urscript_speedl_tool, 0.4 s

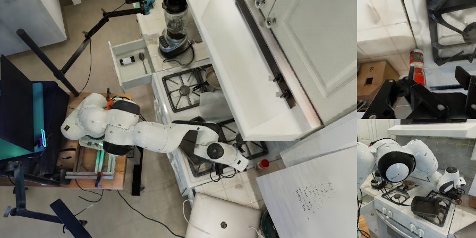R 343 1270 235, 56 82 6, -10 0 99, 69. Camera 1404, 0 94 34, 100 0 0

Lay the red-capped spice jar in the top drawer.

speedl(in_tool([-0.001, -0.035, 0.010, 0.01, -0.11, 0.03]), a=5)
rq_move(53)
